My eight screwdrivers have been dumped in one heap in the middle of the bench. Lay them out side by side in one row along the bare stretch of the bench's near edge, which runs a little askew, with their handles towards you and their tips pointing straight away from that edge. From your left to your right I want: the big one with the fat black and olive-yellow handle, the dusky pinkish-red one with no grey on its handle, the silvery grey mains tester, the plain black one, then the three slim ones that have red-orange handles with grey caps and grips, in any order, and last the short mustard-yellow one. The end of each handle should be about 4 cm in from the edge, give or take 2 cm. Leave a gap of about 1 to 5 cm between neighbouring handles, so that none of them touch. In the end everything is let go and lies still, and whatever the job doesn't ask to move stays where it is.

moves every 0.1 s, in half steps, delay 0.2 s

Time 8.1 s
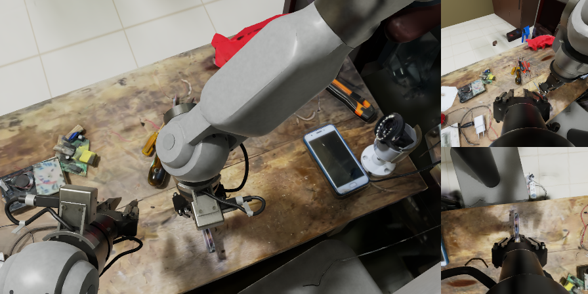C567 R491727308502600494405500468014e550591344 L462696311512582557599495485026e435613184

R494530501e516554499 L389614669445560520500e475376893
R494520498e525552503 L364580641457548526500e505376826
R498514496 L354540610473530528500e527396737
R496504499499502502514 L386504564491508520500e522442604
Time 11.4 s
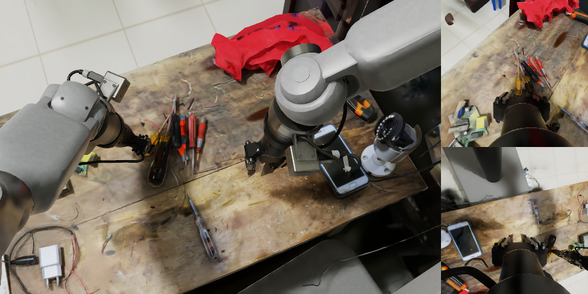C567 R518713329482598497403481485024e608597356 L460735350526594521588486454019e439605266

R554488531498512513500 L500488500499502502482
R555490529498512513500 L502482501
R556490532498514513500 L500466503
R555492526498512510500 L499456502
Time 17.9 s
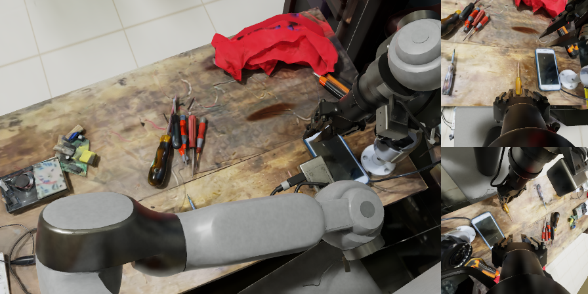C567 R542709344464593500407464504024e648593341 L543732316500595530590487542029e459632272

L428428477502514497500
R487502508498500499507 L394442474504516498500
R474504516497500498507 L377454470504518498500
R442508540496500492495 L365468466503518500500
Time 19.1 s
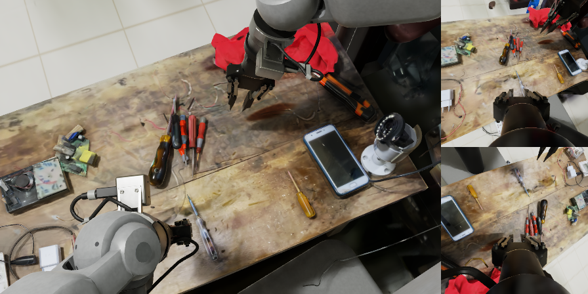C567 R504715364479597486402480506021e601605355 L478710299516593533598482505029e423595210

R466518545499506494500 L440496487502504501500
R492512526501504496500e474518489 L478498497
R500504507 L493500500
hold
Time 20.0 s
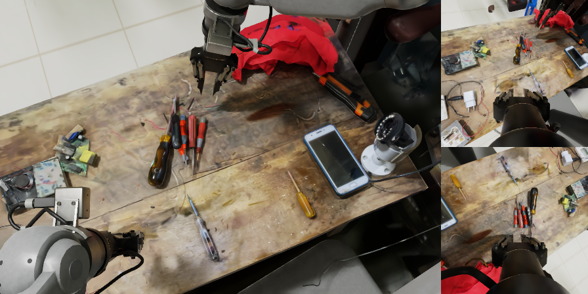C567 R492719374485598484401486509021e579611352 L461708296518592534598482498029e425589199

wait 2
R497514493
R494528484497502500500
R489544470
R490550466
R491550471
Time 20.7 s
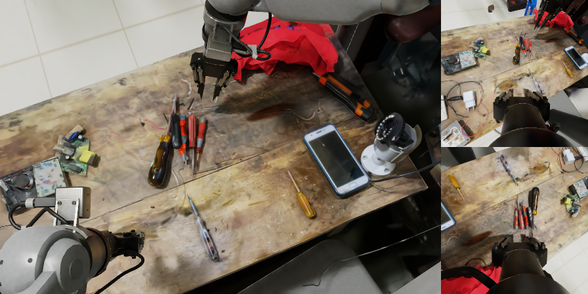C567 R492723372485597483401486509021e578613351 L462708296518592534598482498029e425589199

R491546481
R494534491
R496526495
R495516497
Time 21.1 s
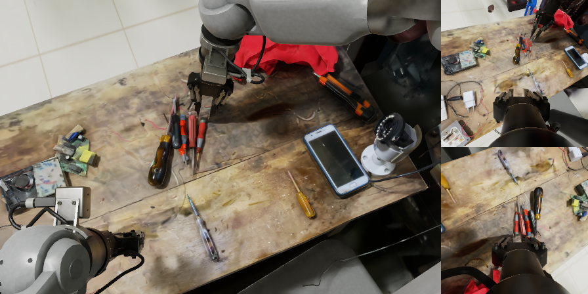C567 R490732367485597483401487510021e575617348 L462708296518592534598482498029e425589199

R495510497
R497504498497500500479e497512493
R497502498497500500479e499512494
R497502498500500500488
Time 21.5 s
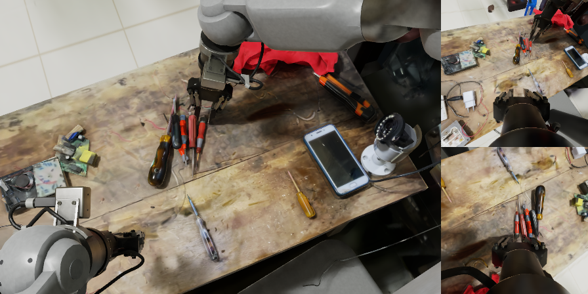C567 R490735367485597483401487510017e574619347 L462708296518592534598482498029e425589199

R497500498500500500488
R497500498500500500488
R498492496
R498482496
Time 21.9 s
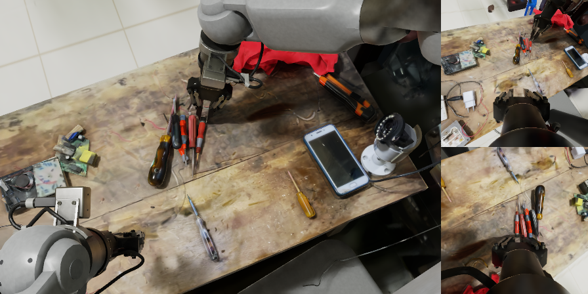C567 R489735367485597482401487510013e574620347 L462708296518592534598482498029e425589199

R498460499
R498442506
R497430505
R498428503
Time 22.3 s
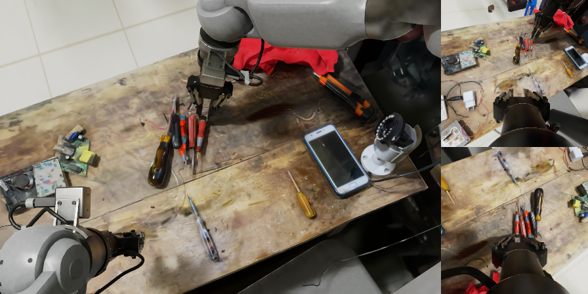C567 R490731366486597482401487510013e576618348 L462708296518592534598482498029e425589199

R499442502
R497456500
R498478499e512500504
R499490502e507506500
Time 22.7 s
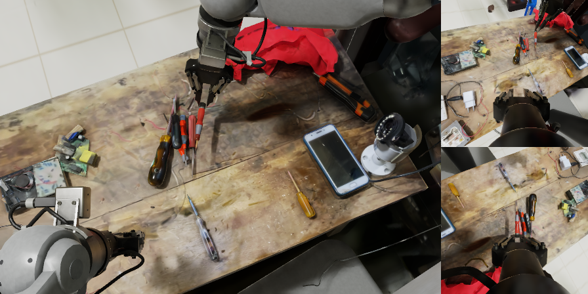C567 R490719367486597482401487510013e580613351 L462708296518592534598482498029e425589199

hold
hold
hold
hold
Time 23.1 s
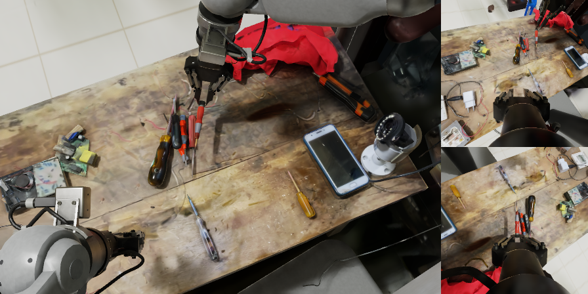C567 R490717367485597482401487510013e581613352 L462708296518592534598482498029e425589199

R505500493500510500490
R509500487503518500490
R518504464503538500490
R521504446503556500490
R529504428500564500490 Le496484512
R528502422499568504490 Le497480515
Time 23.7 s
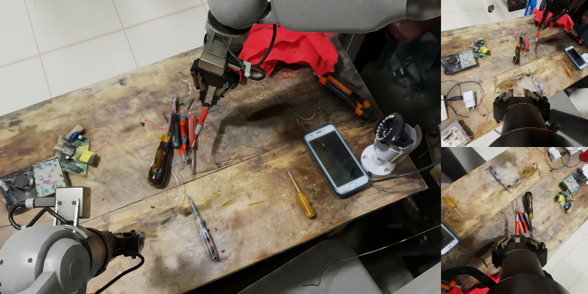C567 R493717364483598489406487533013e589615352 L462708296518592534598482498029e424589199

R532502420498570506490e576560473
R534506424485558511490e578534479
R519502452498538503490
R510498492507518493490
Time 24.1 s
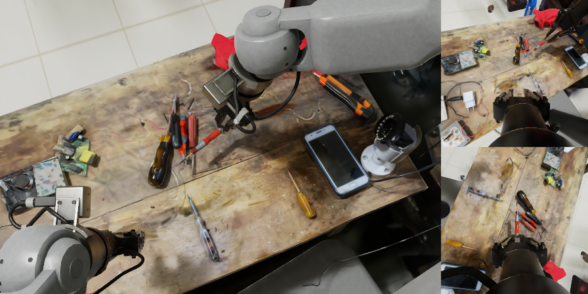C567 R500718350477597498436487576013e602619350 L462708296518592534598482498029e424587201

R529496494511542491490e388294551 Le497480515
R561506489509574491490e424350525 Le497478518
R576512458502592494490e461424510
R583512441499604494490e499492502
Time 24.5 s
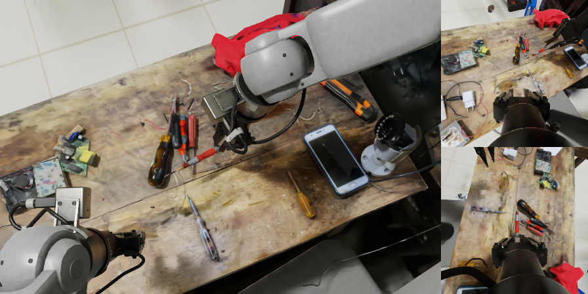C567 R498718341473596499452488587013e596601356 L462708296518592534598482498029e424586202

R592514428495610494490e521538495
R594516415490610493490e526564491
R592516408487608494490e525578486 L502500514500498500506e495480535
R581512406486600495490e522588479 L506502529497498500506e494480554
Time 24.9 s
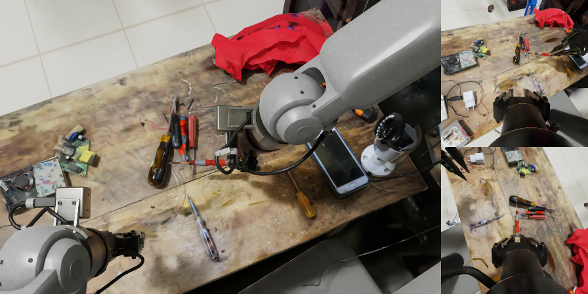C567 R505719334473596511504490599013e594598357 L462708296518592534598482498029e424585204

R561514411487584498490 L509506563495498504494
R541516424489574502490 L516510592496496502492
R533528433490566503490 L523514617498496503494
R532538434493562503490 L521520623497494505500
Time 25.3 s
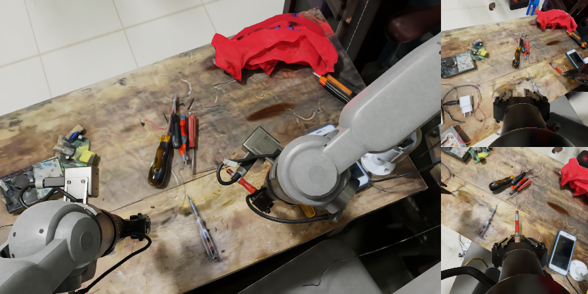C567 R519722318485597518568497574013e598614353 L464709305517593532598481501030e423584216

R523542453496544499490 L525524628495496504500
R514544470497524500490 L522526628495494504500e541518639
R506538495500512500490 L517528622495494507500e548518627
R503532495 L512528611495494507500
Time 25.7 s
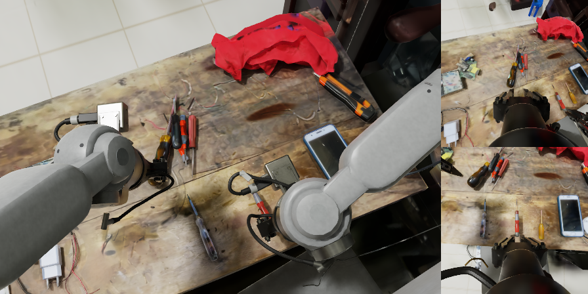C567 R524729307490598519590501543013e597627347 L471713330515595529598483506027e426588243

R499520502e480494503 L507522576498496503500
R500514500e478488507 L500514549
R499506504501500498514 L496508519e516490529
R502504501501500498513 L498502506e511484520
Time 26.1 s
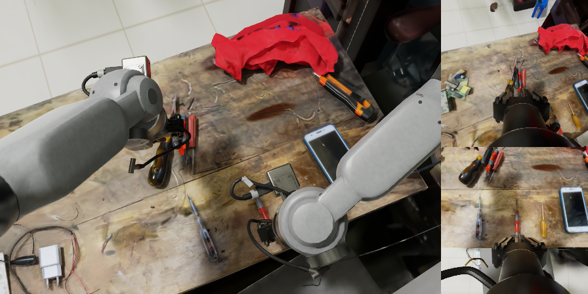C567 R524734306491598519592501540013e596629346 L474718349512596527599485509027e435592262

R500500500500500500511 L490498500
L493498503
L496500502
hold
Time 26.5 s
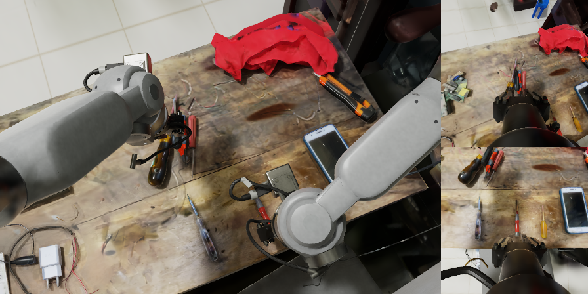C567 R524735306491598519592501540025e595628346 L475719350512596527598485509027e437591265

hold
hold
hold
hold
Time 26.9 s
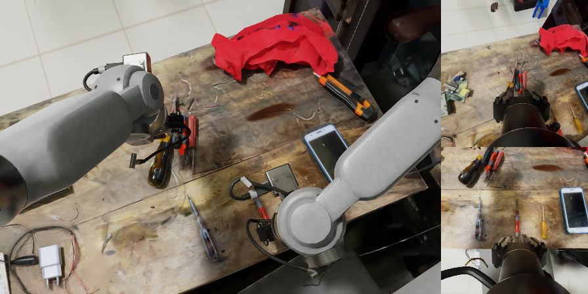C567 R524735307491598519592501540025e595628346 L474719350511596527599486509027e437591266

hold
R500492500 L500510510
R501482498 L501522520
R503458502 L500536527497502500500
R504440508499496502500 L499544533e538520546
R508438523498490506500e534440529 L498540528e533512540
R518442537497486508500e555430529 L492534514
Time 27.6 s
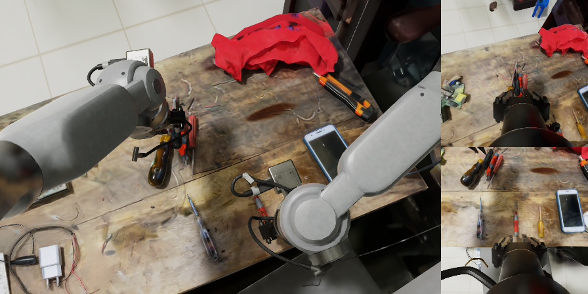C567 R525729307491598519591501541025e597625348 L475723355512596526599485508027e440594270

R521448539495486507500 L495528507
R521460544494484508500 L499522504
R522468552496480509500 L502518501
R529472562498480510500 L500516500
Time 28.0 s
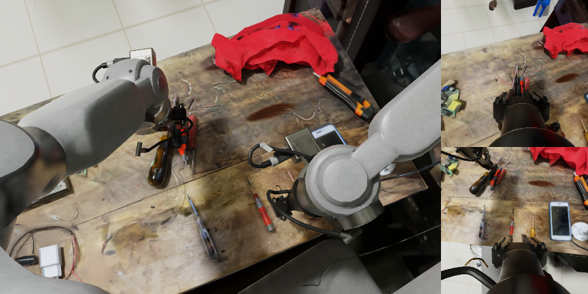C567 R528718314484598514587507549025e608613352 L474729359512596526599486509027e445596275

R517482539498488506500 L501512498e509496511
R519486543498488506500 L501508498e509492511
R520484551496480512500 L498504499
R533484572499482512500e595466466 L497504500
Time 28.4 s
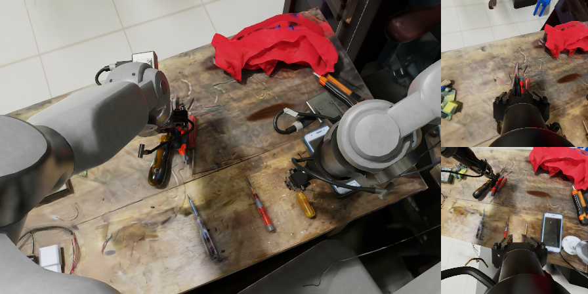C567 R532713324477597509579514559025e625602351 L475731359512596526599485509027e447597277

R532486569498480510500e583472463 L500504500500502500474
R531486571499482512500 L500504500500502500474
R525490559501488508500 L500504497500500500480
R518496540499492504500 L501496496500500500480
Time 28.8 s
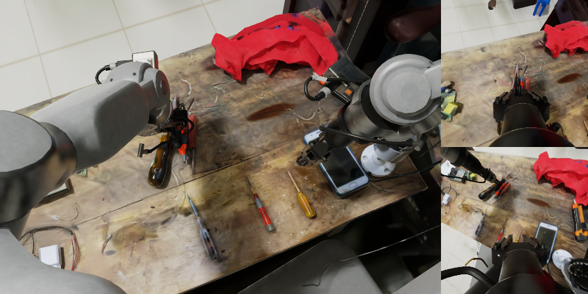C567 R538710335466594502567523570025e641595346 L475732360512596526599486508021e447597278

R514498529499492504500 L501488496500500500480
R511500522 L498468496e494470498
R508504510 L498456499e492462497
L496468499
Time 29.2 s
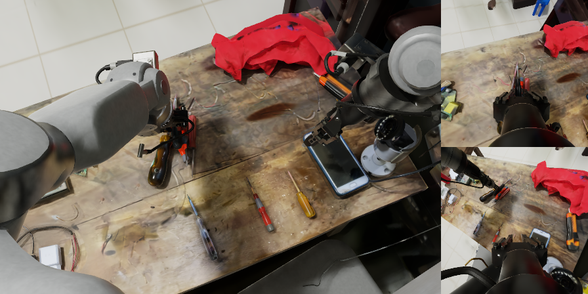C567 R541708343462592499561526574025e647592342 L475730359512596526599485508021e447595277

R503502502e490486508 L496476495
Re489484509 L497476493
L497472498
L500478497
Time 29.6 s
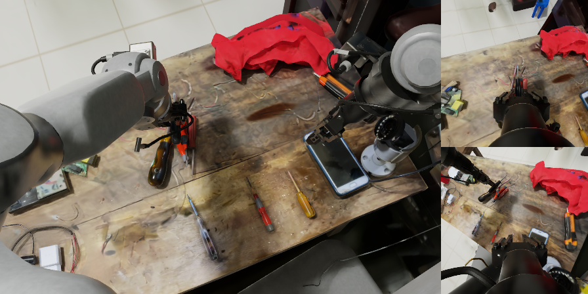C567 R542708344462593499562526575025e647591342 L475724359512596526599486508021e445590277

L500482497
L500490497e505482506
L498492499e507480507
Re489484509 L500490497
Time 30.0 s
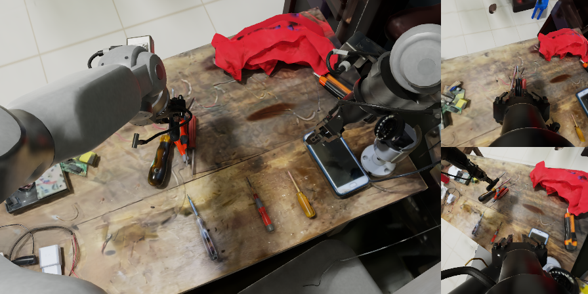C567 R541708344462593499561526575025e647590343 L474719359512596527599485508021e444587276

Re489482509 L500488497
L500488497
L498490496
L498494496
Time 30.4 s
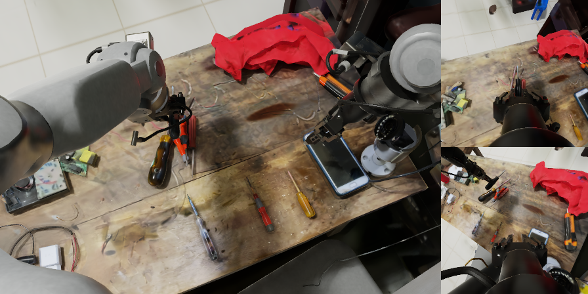C567 R541708344462593499561526575025e646588344 L475717359512596527599486508021e445584277

hold
hold
hold
hold
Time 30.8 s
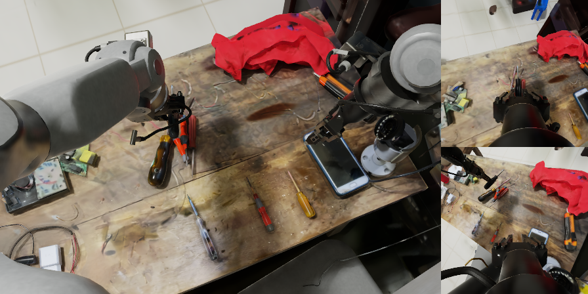C567 R542708344462593499561525575025e645588344 L474716359512596527599486508021e445583276

hold
hold
L508502486499498502490
L514504473500496503490
L538506439499490504490
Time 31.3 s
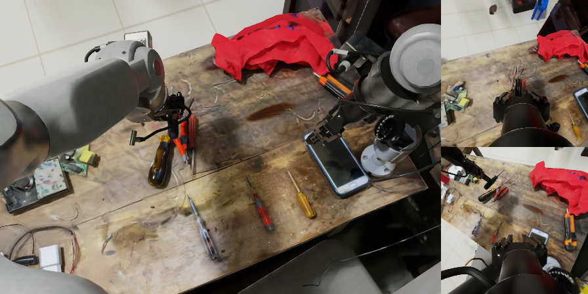C567 R541708344462593499561526575025e645588344 L474716358511596526599486508021e444583276

L552508409498486506490
L573512385498486506490
L575514377500484507490e472532463
L579520367498484506490e475552466
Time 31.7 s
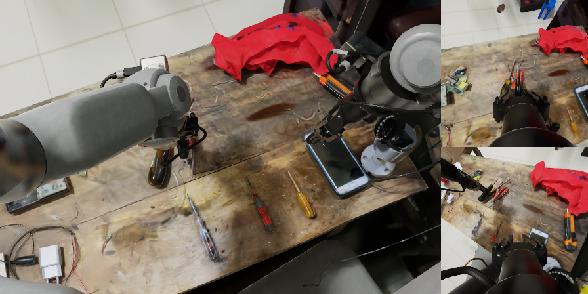C567 R541708344462593499561526575025e645588344 L480717346503596528598491518021e441582272

L583526368499482504490
L580536380501486506490
L573546385499488504490e510582500
L553552415499492502490e511580495
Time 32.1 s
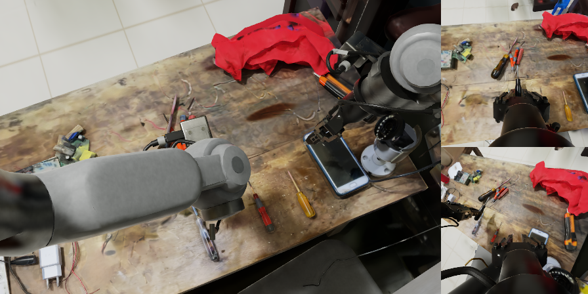C567 R541708344462593499561526575025e645588344 L493721322492595530595498532021e438590268

L539552444498494499490
L514542476
L506534487
L501522498
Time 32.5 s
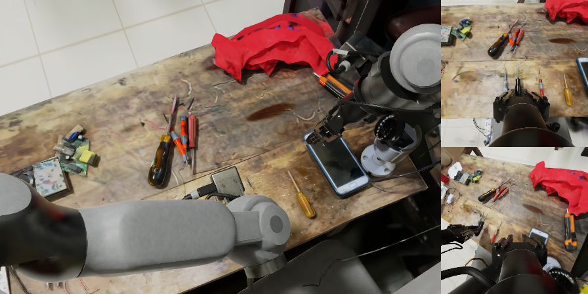C567 R541708344462593499561526575025e645588344 L501730308488595529592500538021e441603268

L503516500
L502508501500502500514
L501504498500502500511
L503504500500500500509e499508494
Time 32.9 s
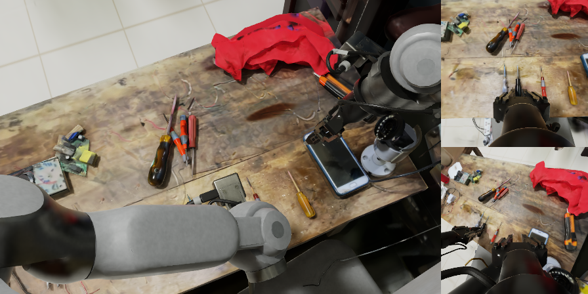C567 R541708344462593499561526575025e645588344 L502734307488595529592500538021e442606269

L503502500
hold
hold
hold
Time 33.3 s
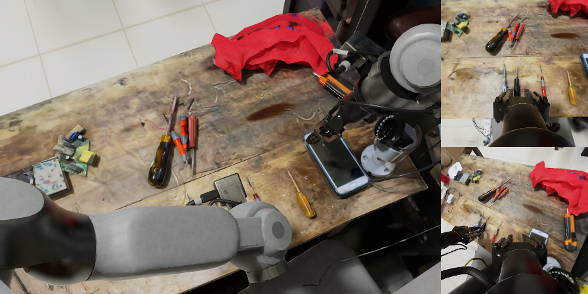C567 R541708344462593499561526575025e645588344 L502734307488595529592500538030e442607268

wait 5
L500492500
L501482498
L497460500500504500500
L494444505
L472436526496512499517
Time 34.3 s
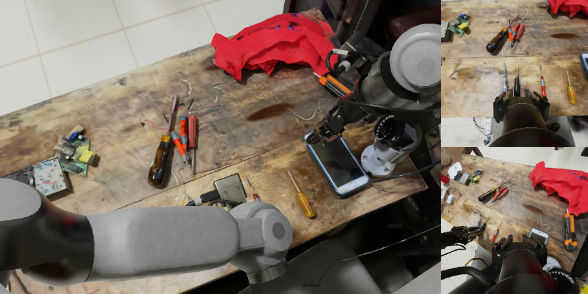C567 R541708344462593499561526575025e645588344 L502732307488595529593500537030e441605268

L453438543493522500517e465434466
L439454559497522500512e471446465
L442476557497520500500
L439484555496520502500
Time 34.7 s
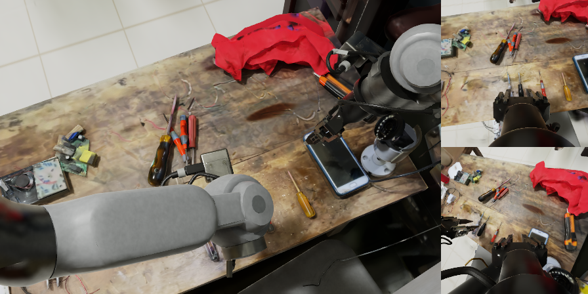C567 R541708344462593499561526575025e645588344 L496721311492596525597501526046e436595264

L454490541497514500500
L452494540497514500500e494488488
L448498542496520499500e494490491
L439496555497520500500
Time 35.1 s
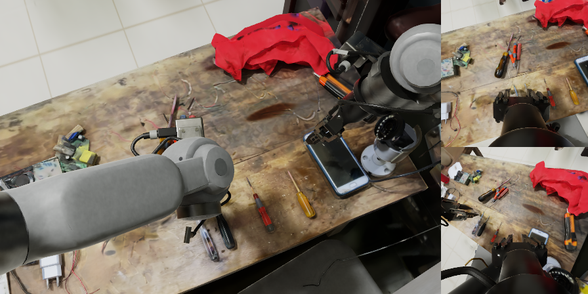C567 R541708344462593499561526575025e645588344 L486719320496597523599501512047e434588261

L453496543499514502500
L460498536499510502500
L468502529496514499500
L464500531497512500500e516472526
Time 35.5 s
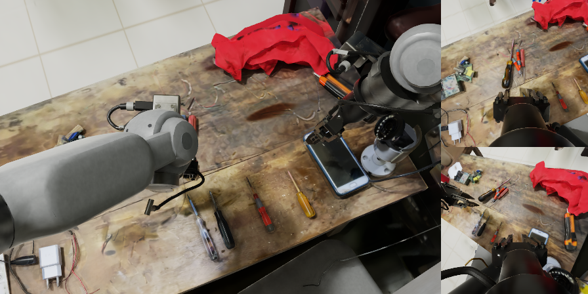C567 R541708344462593499561526575025e645588344 L477718328500598521600501499048e434585261

L469500527499508502500e518468530
L474498523500508503500
L480498515499508502500
L490498508e517476522
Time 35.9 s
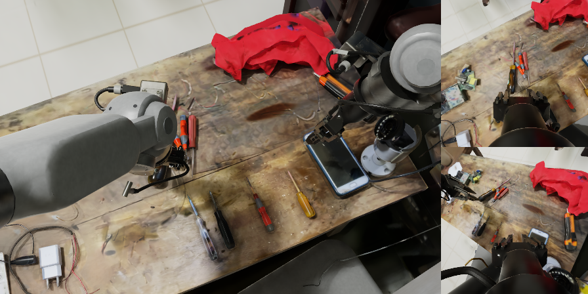C567 R541708344462593499561526575025e645588344 L471719333502598519600500491048e436581265

L493498510e520470527
L489498509499504502500
L486500510
L489500509500504500500
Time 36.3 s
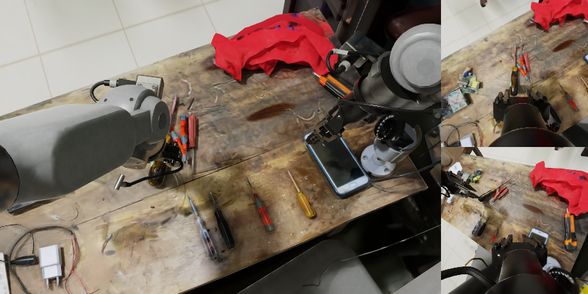C567 R541708344462593499561526575025e645588344 L469719335502598518599500488048e439578268

L493500510e522476525
L493500507500504500500e526472528
L491496506
L493498503
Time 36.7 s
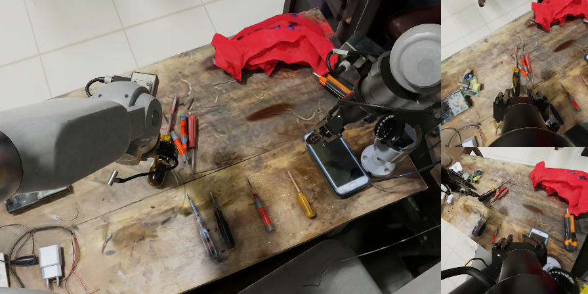C567 R541708344462593499561526575025e645588344 L468719337504598518599499486048e441576271

hold
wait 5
L501514508
L503530517
L506546526
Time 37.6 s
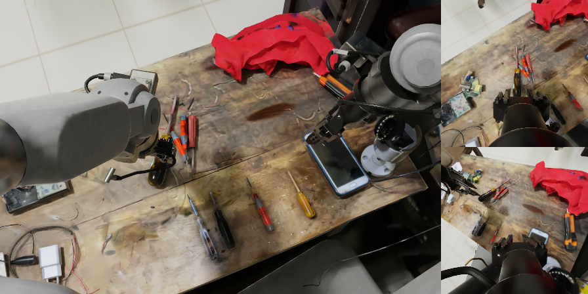C567 R541708344462593499561526575025e645588344 L467719338503598518599500484048e443575273

L507554535
L505552528
L503548517
L501538508
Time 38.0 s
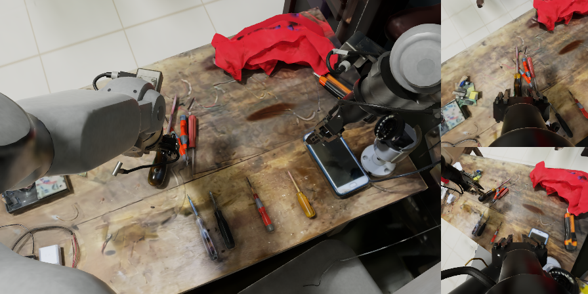C567 R541708344462593499561526575025e645588344 L468728343503598518599500484048e446582278

L502528504
L500520503
L502514501
L501508498500500500460
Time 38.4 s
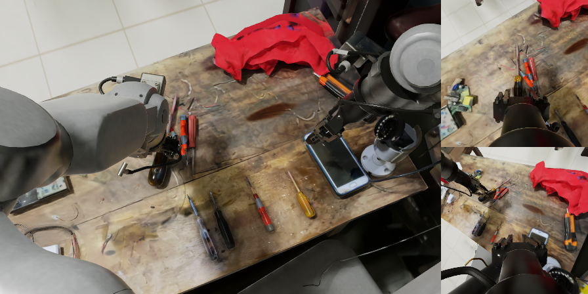C567 R541708344462593499561526575025e645588344 L468734346503598518599500484048e448588280

L501504496500500500460
L501504496500500500464
L501504496498500499473
L501504496498500499473
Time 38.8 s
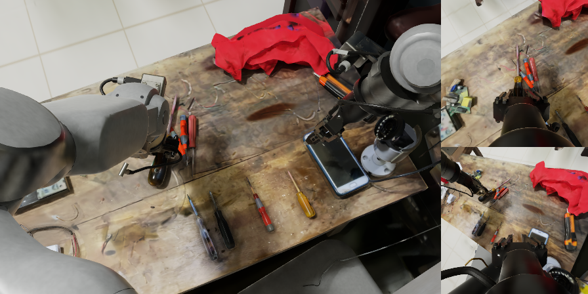C567 R541708344462593499561526575025e645588344 L468735346503598519599500484028e449589280

L501504496500500500473
L501494496
L501484496
L500460497
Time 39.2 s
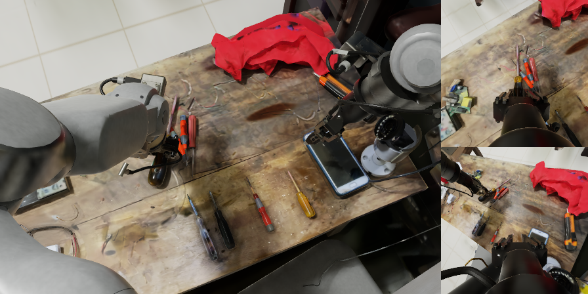C567 R541708344462593499561526575025e645588344 L468735346503598519599500484028e449588280

L497440505
L497428508
L501424506
L500438503
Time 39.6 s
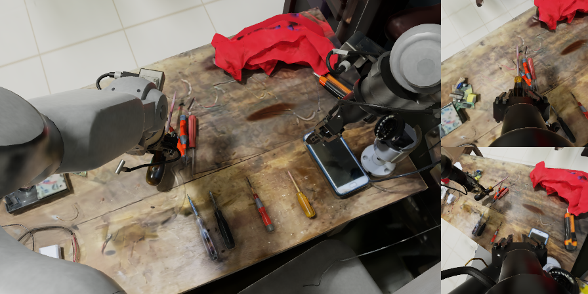C567 R541708344462593499561526575025e645588344 L468728345503598518599500484028e447583278

L501454506
L500476503
L499488504
L500494503
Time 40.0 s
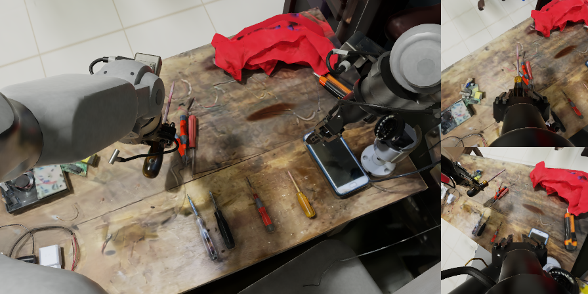C567 R541708344462593499561526575025e645588344 L468718344503598518599500484028e445575276

L499494504
L500496503
hold
hold
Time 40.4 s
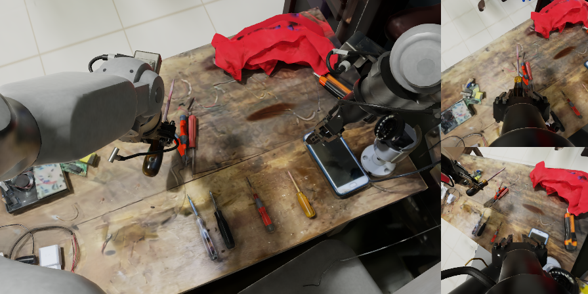C567 R541708344462593499561526575025e645588344 L468717345503598518599500484028e445574275

hold
R486502502500504497494 L499500484503494502490
R473502503498508496494 L499504470508488503490
R439504511497518490500 L505510427513476502490
R417510517496528485500 L504514393519466504490
R391510519498530486500 L511528359510460500490
